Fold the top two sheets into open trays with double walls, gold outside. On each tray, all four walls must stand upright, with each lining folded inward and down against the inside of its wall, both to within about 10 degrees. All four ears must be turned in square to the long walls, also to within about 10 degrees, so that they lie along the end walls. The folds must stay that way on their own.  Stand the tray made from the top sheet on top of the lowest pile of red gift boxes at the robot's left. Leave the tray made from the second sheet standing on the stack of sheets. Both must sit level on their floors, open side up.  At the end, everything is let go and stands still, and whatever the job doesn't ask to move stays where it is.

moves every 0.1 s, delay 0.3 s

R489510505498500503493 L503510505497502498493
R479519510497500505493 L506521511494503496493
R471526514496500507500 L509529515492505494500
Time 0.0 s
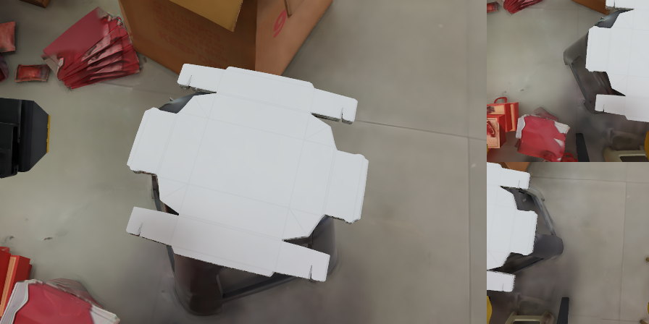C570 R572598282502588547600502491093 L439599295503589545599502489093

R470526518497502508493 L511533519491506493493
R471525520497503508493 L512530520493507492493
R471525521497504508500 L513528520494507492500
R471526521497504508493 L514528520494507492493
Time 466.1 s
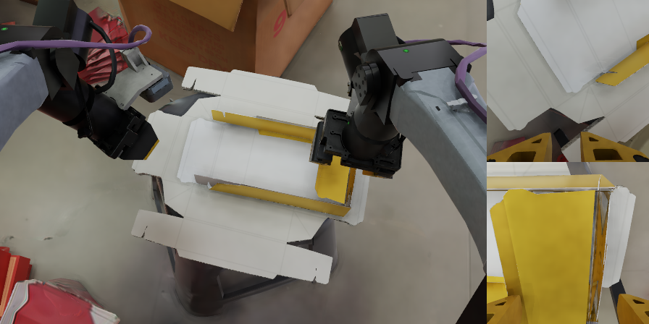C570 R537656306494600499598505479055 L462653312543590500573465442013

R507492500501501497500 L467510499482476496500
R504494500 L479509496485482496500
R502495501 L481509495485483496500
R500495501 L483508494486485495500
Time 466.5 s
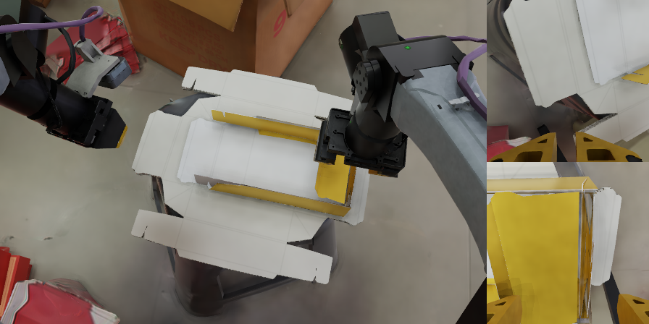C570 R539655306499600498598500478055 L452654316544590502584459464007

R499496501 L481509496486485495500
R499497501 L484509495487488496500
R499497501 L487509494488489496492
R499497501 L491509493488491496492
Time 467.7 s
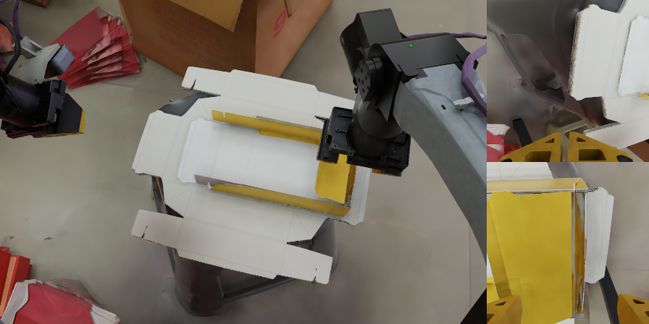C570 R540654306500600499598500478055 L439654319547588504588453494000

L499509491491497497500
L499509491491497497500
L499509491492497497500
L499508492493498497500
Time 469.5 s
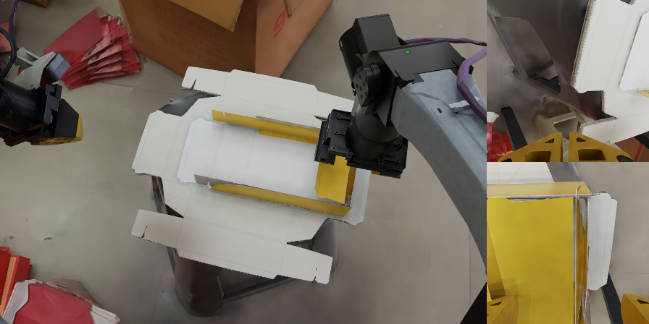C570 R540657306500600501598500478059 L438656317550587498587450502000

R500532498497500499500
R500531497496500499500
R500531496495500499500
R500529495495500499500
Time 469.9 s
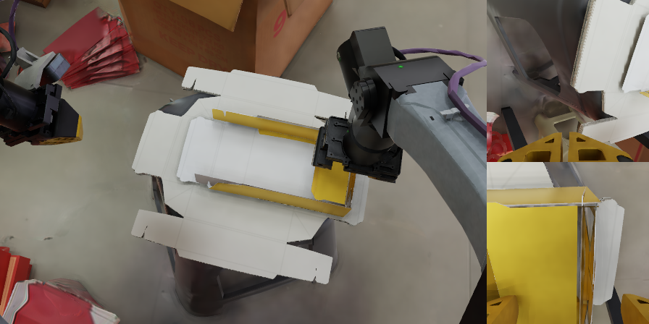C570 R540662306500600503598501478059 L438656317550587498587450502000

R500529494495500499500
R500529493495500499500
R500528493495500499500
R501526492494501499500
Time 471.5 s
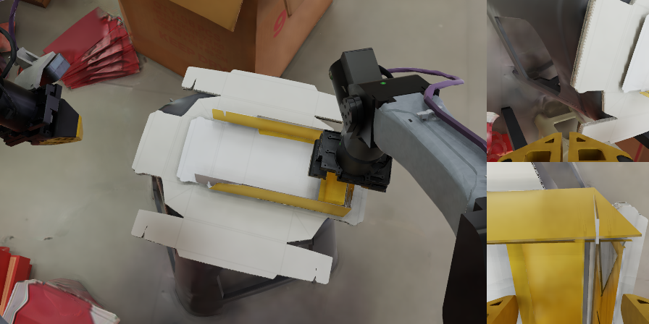C570 R540672306500600500597500478059 L438656317550587498587450502000

R508500498500500500492
R511500498500500500481
R512498498500500500481
R511497499500500500490
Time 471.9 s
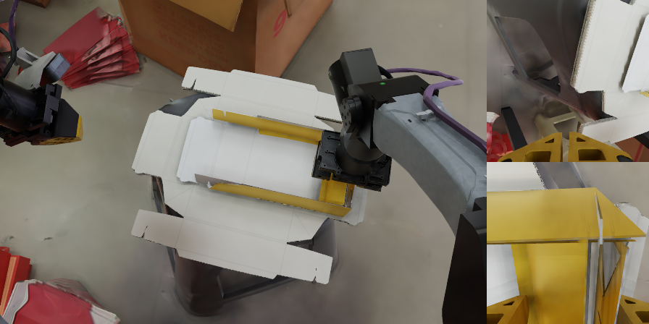C570 R539672305500600500597500478046 L438656317550587498587450502000

R510495501501499500483
R508495501501499500483
R507495501501499500480
R506494501501499500488
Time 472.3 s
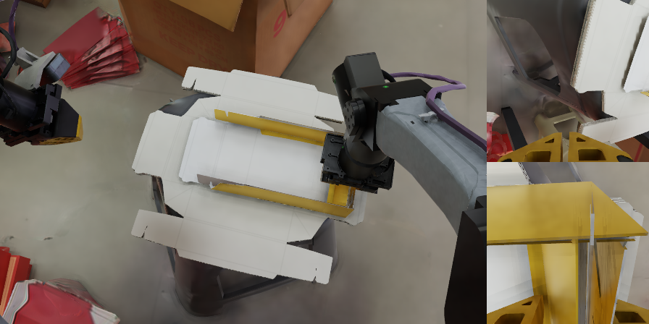C570 R541673305500600498597499477020 L438656317550587498587450502000

R505494501
R505494501
R504495501
R503495500
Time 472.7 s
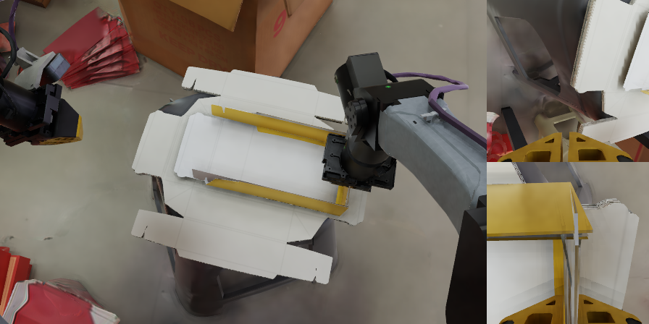C570 R542673305500600498597499478003 L438656317550587498587450502000

R501495500
R499495500
R499495500
R499496500
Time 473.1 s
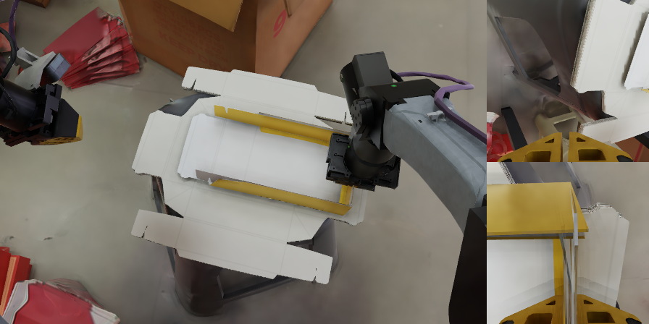C570 R543673305500600498597499477003 L438656317550587498587450502000

R499497499
R499498499
hold
hold
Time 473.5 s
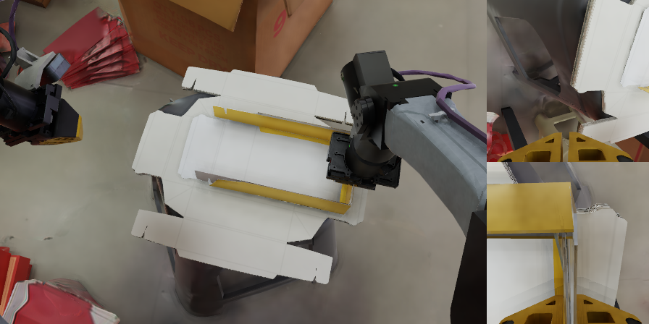C570 R543672305500600500597500477003 L438656317550587498587450502000

hold
hold
hold
hold
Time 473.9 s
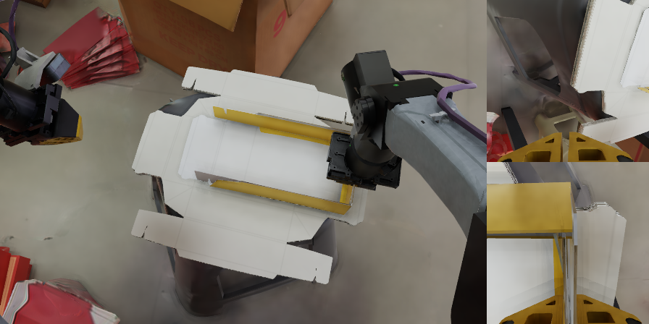C570 R543672305500600499597500477003 L438656317550587498587450502000

hold
R499494501
R497488502500499500497
R489487505501498500497
R480487510502497500497
R467490514502494501497
R459494516501493500497
R466501513500496500497
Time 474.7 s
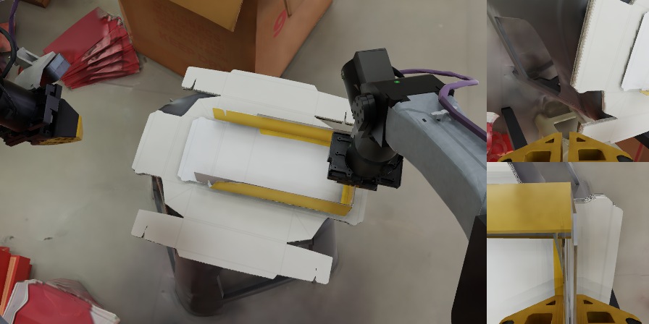C570 R541670305500600498598499479003 L438656317550587498587450502000

R466511510497497499497
R466516508495497499497
R469515509496498499497
R465513510497496499497
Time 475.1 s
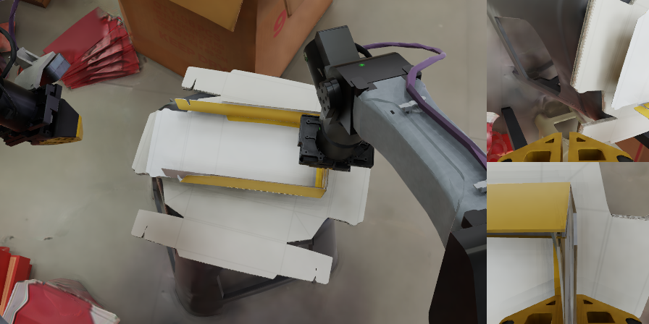C570 R529664310499600503599501488003 L438656317550587498587450502000

R463512510497496499497
R468513510497497499497
R468515508496497498497
R472515505495498498497
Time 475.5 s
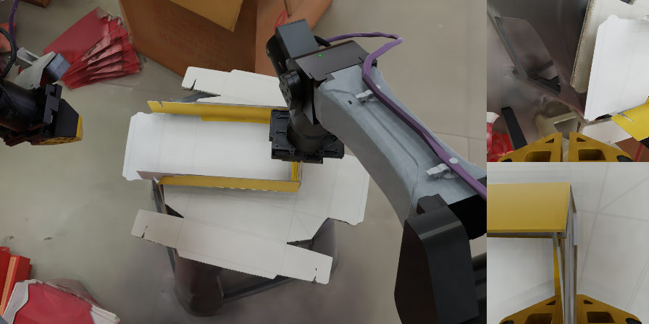C570 R519664314499600503600501494003 L438656317550587498587450502000

R474515506496498498497
R477516503496499498497
R486516500496500498497
R488519501496500498497
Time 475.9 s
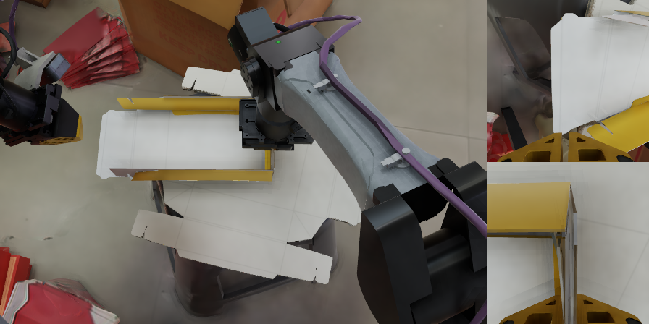C570 R509664318499600503600501500003 L438656317550587498587450502000

R490520501496500498497
R489521503497500498497
R488522502497500499497
R491520501497500499497
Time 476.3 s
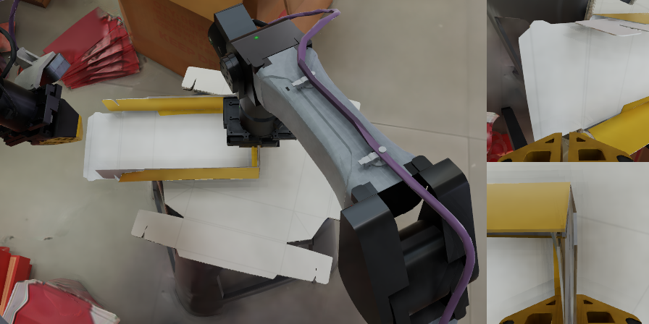C570 R505664318499600502600501502003 L438656317550587498587450502000

R494522501497501499497
R495524500497501499497
R496526500497501499497
R496525500498501499497
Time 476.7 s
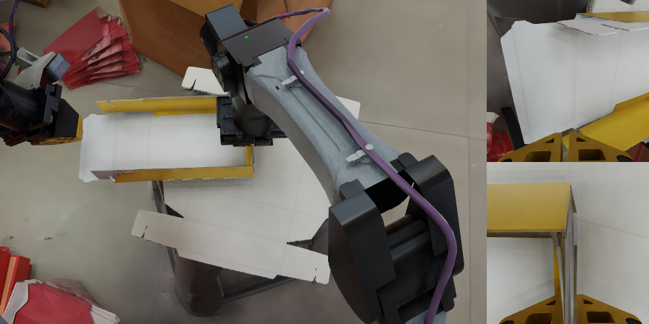C570 R503665319499600501600501503003 L438656317550587498587450502000

R495524501
R496524501
R495524501
R495524501
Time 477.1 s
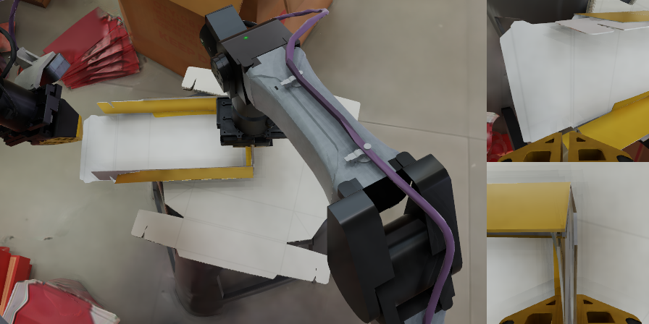C570 R503666319499600501600501503003 L438656317550587498587450502000

R496524501
R496521500
R497513500
R498504501
R499499502
hold
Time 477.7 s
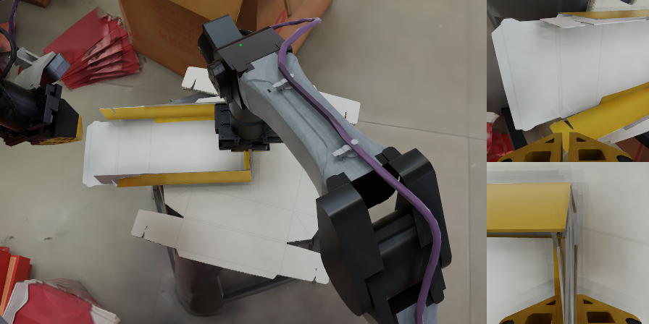C570 R502672318501600499600499503003 L438656317550587498587450502000

hold
hold
L495503514500499497500
L491505528501499493500
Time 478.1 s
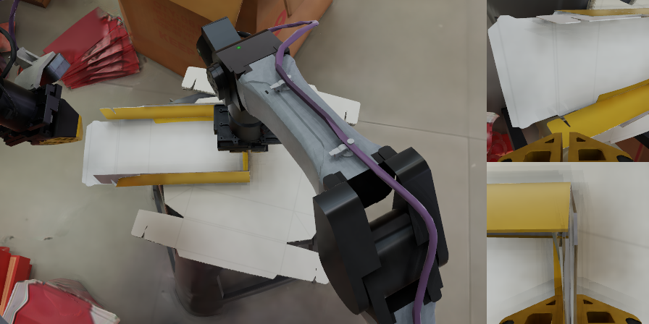C570 R502672319500600499600500502003 L438656317550587498587450502000

L491507527500499492500
L492512522496499488500
L495511519493499486500
L498508516494500487500
L505511512493500490500
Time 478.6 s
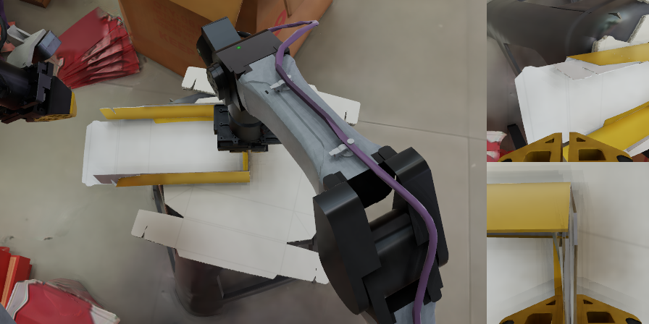C570 R502672319500600499600500502003 L434657329552585505585448500000

L512514508491500492500
L515517514492500493500
L516521517492500494500
L529523508491500494500
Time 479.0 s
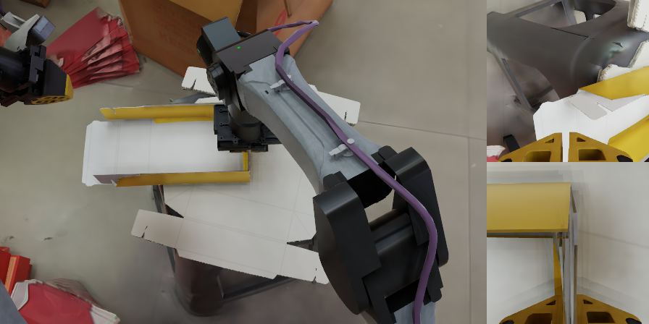C570 R502672319500600499600500502003 L430660338557582506582443499000

L540523500490499494500
L537517482490498494500
L528513474493497496500
L517500466497496498500
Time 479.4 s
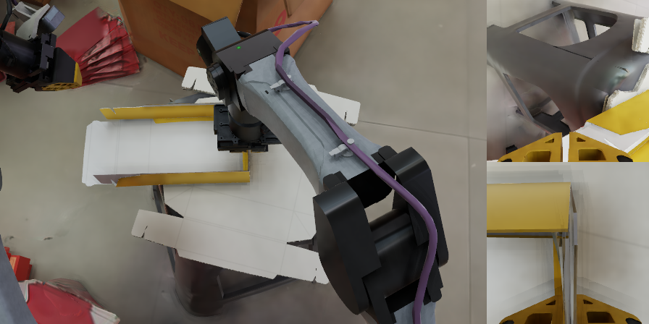C570 R502672319500600499600500502003 L435665344558581504581442498000

L512484469503496500500
L517479474506497500500
L523484477506497500500
L531491482504497499500
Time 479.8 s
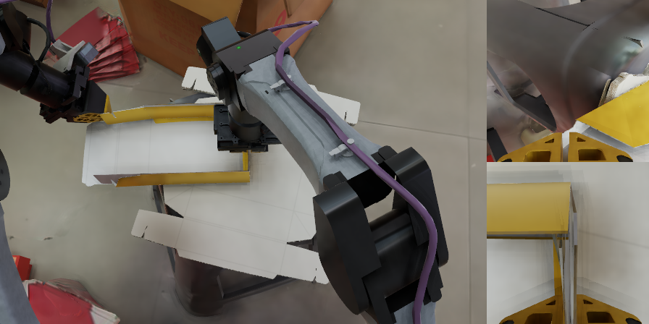C570 R502672319500600499600500502003 L443672331561579494579439505000

L537495487502498499500
L539494496
L536493501502497498500
L524492502501496498500
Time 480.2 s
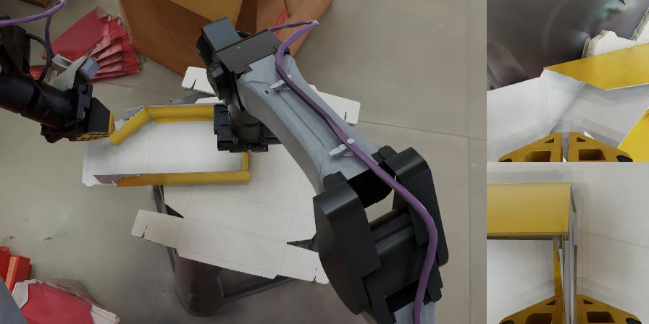C570 R502672319500600499600500502003 L449670324560580498580440503000

L513492501501496498500
L492491496500496498500
L476491490500497498500
L465491484
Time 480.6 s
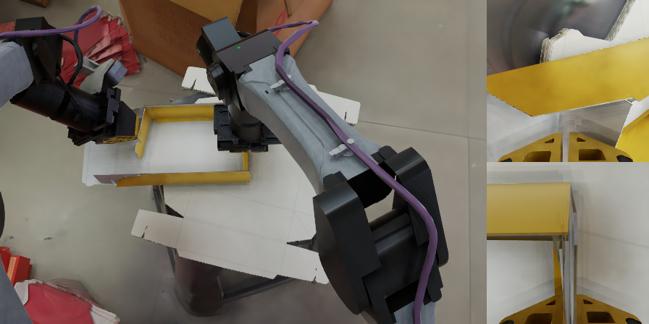C570 R502672319500600499600500502003 L457670324560580499580440502000

L471491483
L474492477498501498500
L475492473497503498500
L471492468497503498500
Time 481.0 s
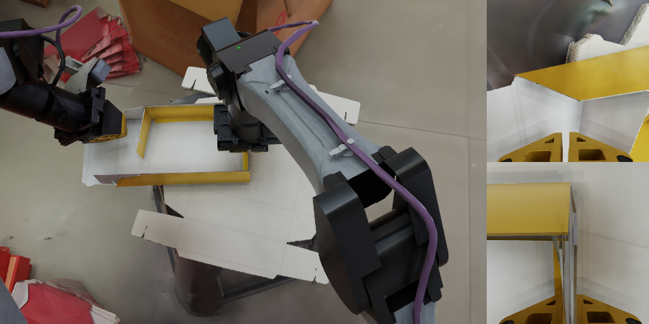C570 R502672319500600499600500502003 L446670324560580504580440504000

L477492472496502499500
L485493463496502499500
L495494453496503499500
L498493442495504499500
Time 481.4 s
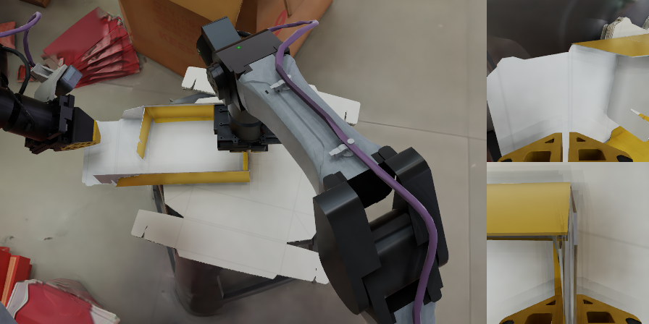C570 R502672319500600500600500502003 L437670320561579505579439504000

L498492456497503500500
L502492458498502501500
L512494454497502500500
L516496452497502500500
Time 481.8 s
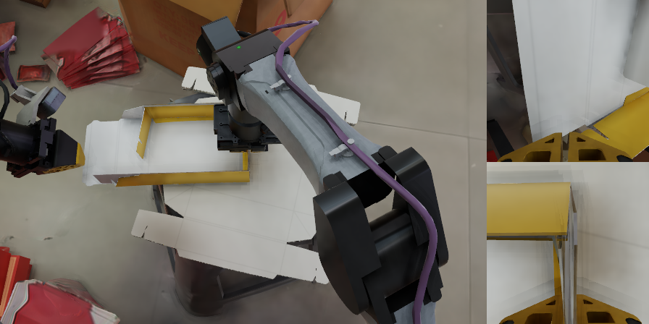C570 R502672319500600500600500502003 L434669309561579503579438503000

L522496469
L526498485
L522499504
L518499517
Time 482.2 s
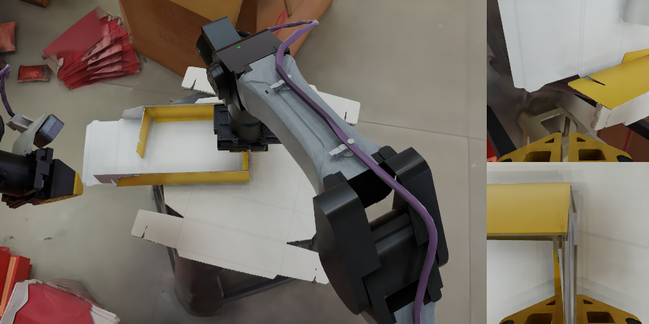C570 R502672319500600500600500502003 L437668297562578501578438504000

L511499530
L507499540498497499500
L515503538496497498500
L523505530495497497500
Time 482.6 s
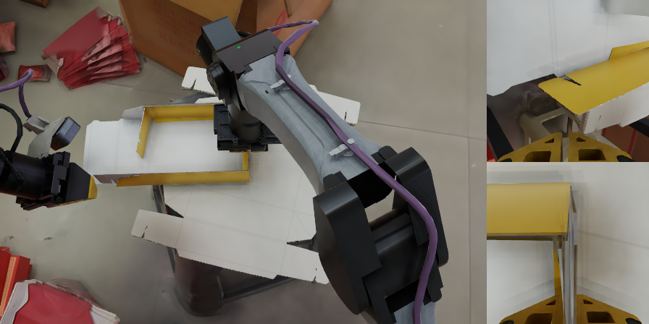C570 R502672319500600500600500502003 L442667301560580501580440499000

L523504517494497497500
L524503512495496497500
L522503509495496497500
L522503508496496497500
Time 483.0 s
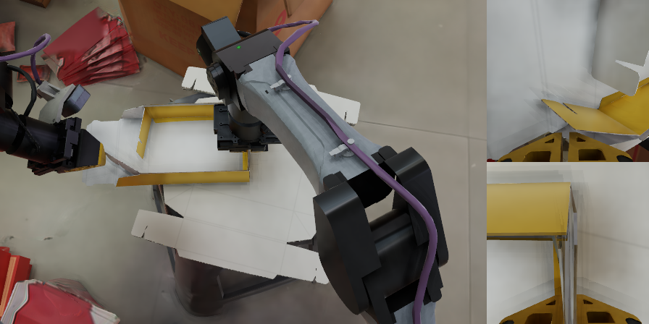C570 R502672319500600500600500502003 L446667312559581501581441498000

L521503508497497497500
L518504506497497497500
L516504504497497497500
L515504503497497497500
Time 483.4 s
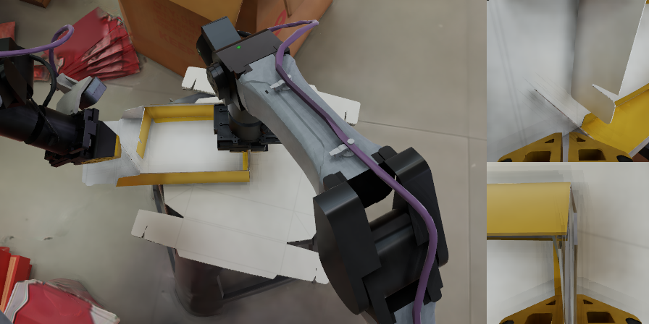C570 R502672319500600500600500502003 L452667314559581501581441500000

L515504502497497497500
L516504501497497497500
L515504499497498498500
L512504498496498498500
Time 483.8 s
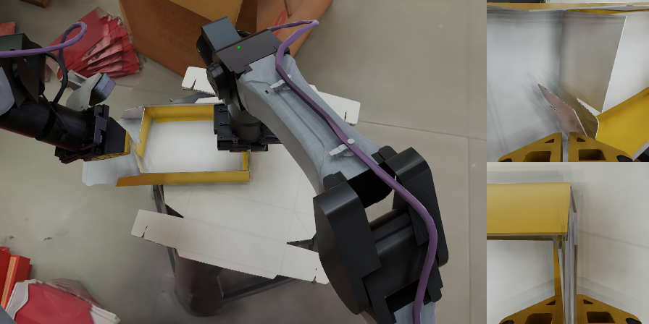C570 R502672319500600500600500502003 L455667316559580502580441500000

L509504496496498497500
L507504496496498497500
L507504496496498498500
L507504496497498498500
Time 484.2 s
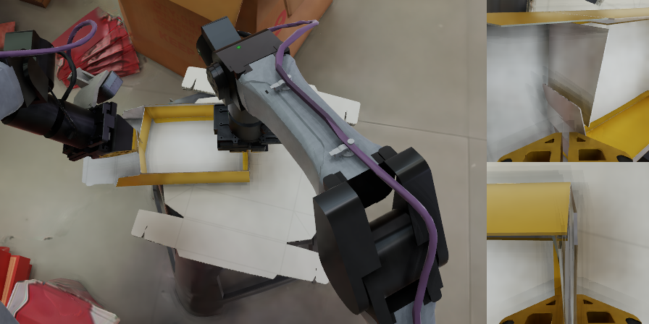C570 R502672319500600499600500502003 L457667317559580502580441500000

L506504496497498498500
L505504496497499498500
L503503496
L501503497
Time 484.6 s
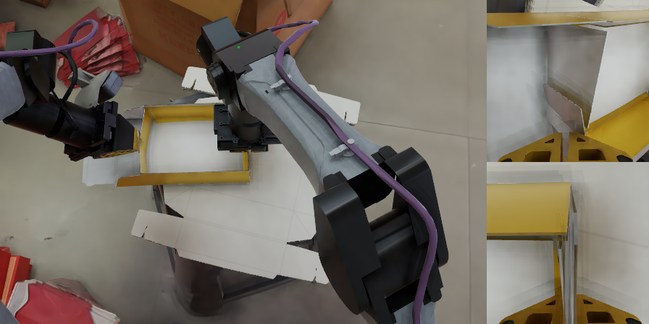C570 R502672319500600499600500502003 L458667317560580502580440502000

L501503497
L500503497
L500502497
hold
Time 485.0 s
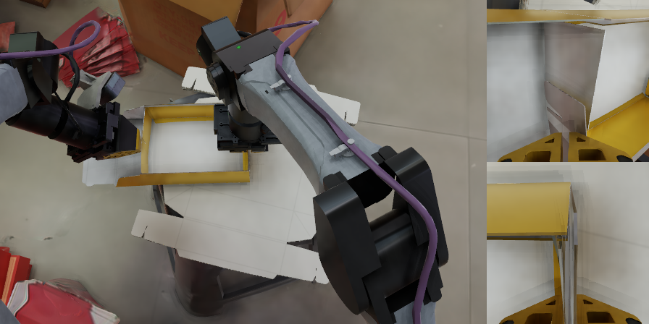C570 R502672319500600499600500502003 L458667316561579501579439504000

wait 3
L485500501
L470500502
L458499503
L452495505502501494500
L456492503503502488500
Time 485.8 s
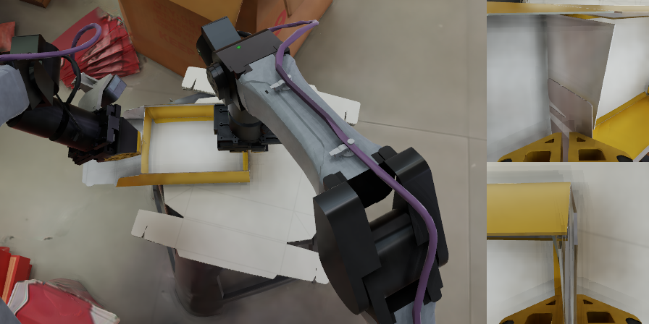C570 R502672319500600499600500502003 L457669315561579500579439505000

L462492500503504482500
L467491497502504478500
L469489497503504476500
L470485496503504475500
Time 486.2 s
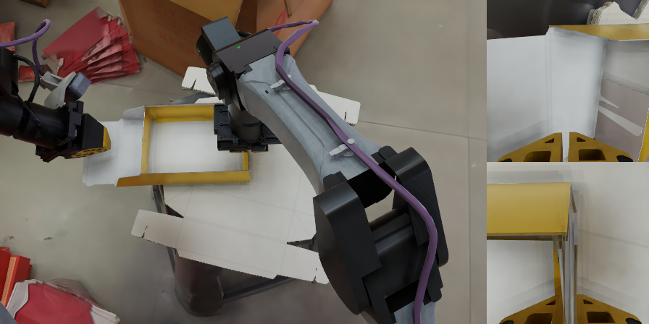C570 R502672319500600499600500502003 L442670319567574503574433507000

L477491494505500476500
L484497491507495478500
L489502489508491479500
L488507493509488480500
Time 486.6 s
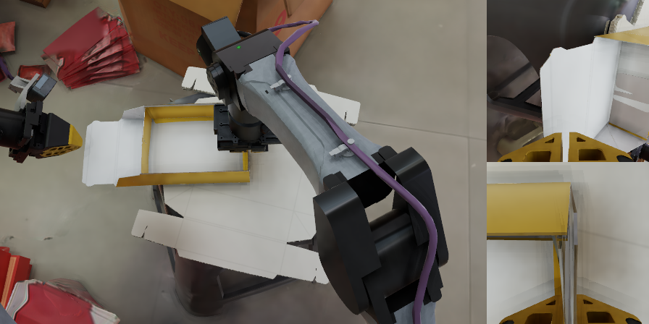C570 R502672319500600499600500502003 L430673321581558505558419504000

L493519494506491484500
L498529496503495489500
L502520497502498494500
L506512500503499498500
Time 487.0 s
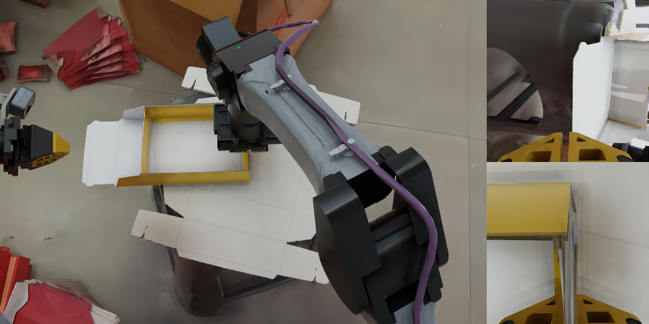C570 R502672319500600499600500502003 L425677319589542517542410503000

L509505503505500500500
L516502503504500500500
L520498505503500500500
L521493506
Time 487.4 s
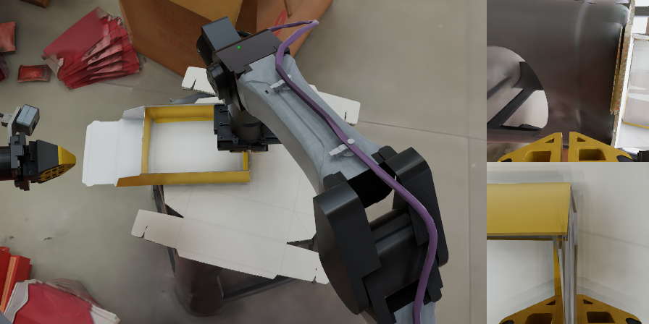C570 R502672319500600499600500502003 L427685317591538519537407505000

L518486509504499502500
L509477512505498503500
L502471514507498503500
L496468514507498503500
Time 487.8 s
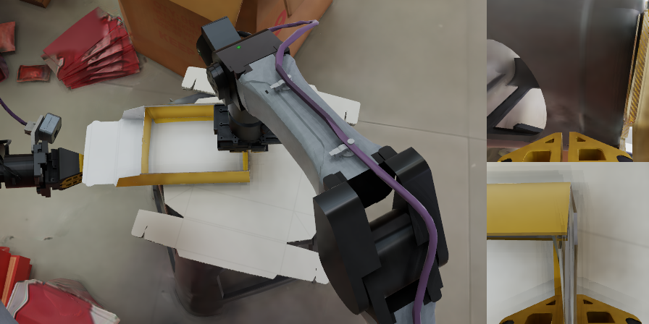C570 R502672319500600499600500502003 L436689315592536516535407508000

L496468510505498502500
L497466507504498502500
L497464506503499501500
L498461506503499501500
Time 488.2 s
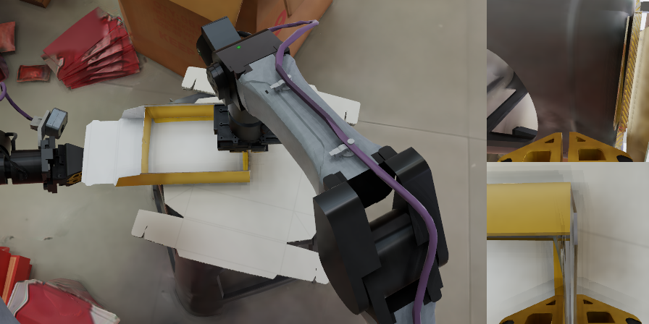C570 R502672319500600499600500502003 L437685317591537518537407505000

L500460506
L503458504
L506457502
L509459501
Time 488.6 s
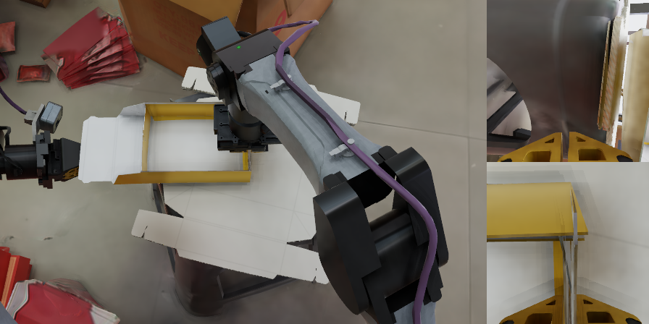C570 R502672319500600499600500502003 L437681318590538519538408503000

L510462500
L507468500
L504474500
L501477500
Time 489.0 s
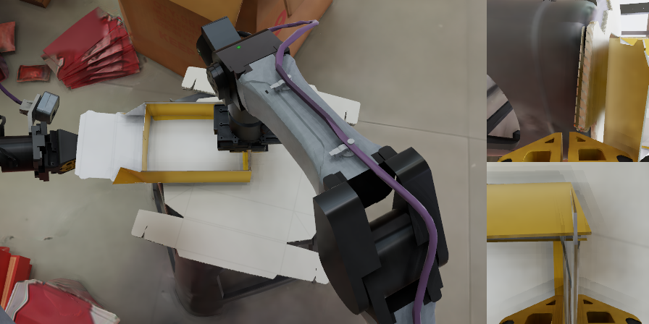C570 R502672319500600499600500502003 L439674319590539519539408502000

L501478500
L501478500
L501478500
L500480500
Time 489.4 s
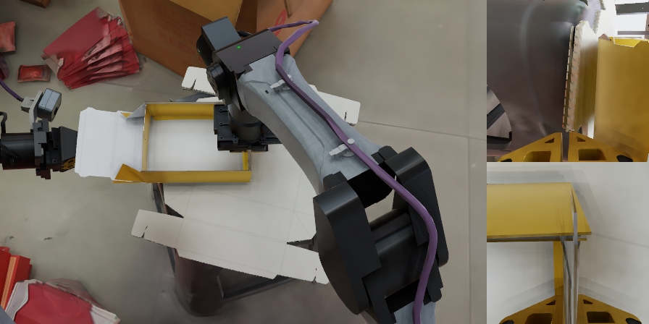C570 R502672319500600499600500502003 L440673319590539519539408503000

L500486500
L500494499
hold
hold
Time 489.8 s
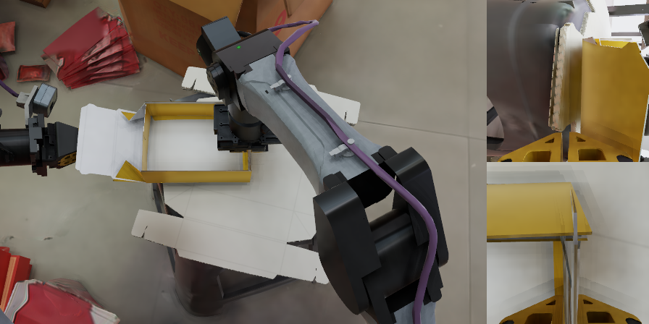C570 R502672319500600499600500502003 L440668319590538520538408502000

L499502500
L499502501
L499502500
L499502501
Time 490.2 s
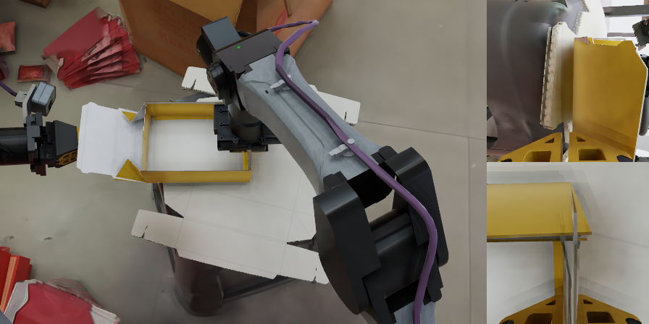C570 R502672319500600499600500502003 L440667319591537519537407503000

L499502501
L499502501
L499502500
L499502501
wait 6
L503504501498504505500
L507507501496509510500
L510509501493513515500
L512510500491516517500
L514511497492512513500
L515512494492507508500
L518510491493503504500
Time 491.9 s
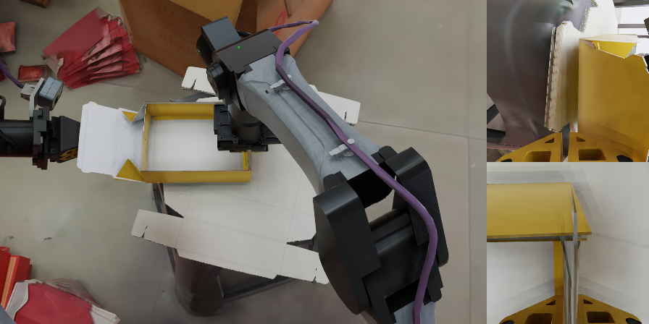C570 R502672319500600499600500502003 L442668321588547510547412500000

L520507493495501503500
L522498496497501503500
L521487501501501503500
L520480505504500503500
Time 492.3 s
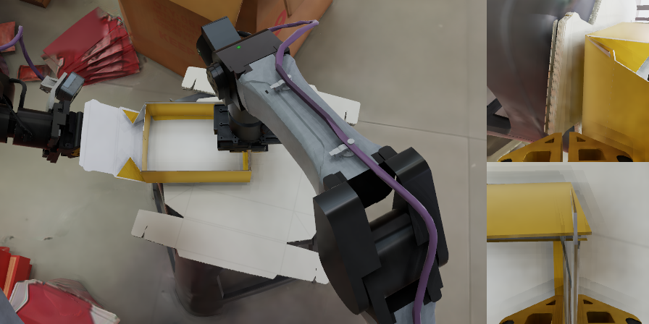C570 R502672319500600499600500502003 L448671319586551502551414504000

L521480505504500502500
L512478503503499502500
L502474503
L495465502
